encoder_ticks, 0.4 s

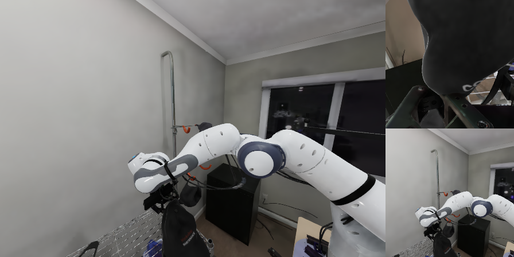R joints 25 56 3 -61 -17 91 58, 609 243 110, -27 -41 -87, 35 80 -48, 65. Camera 139 564 633, 70 -70 -16, -71 -71 0
2337,2681,2085,1349,1859,3078,2704,65

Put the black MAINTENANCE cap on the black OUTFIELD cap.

2339,2724,2083,1391,1862,3090,2713,48
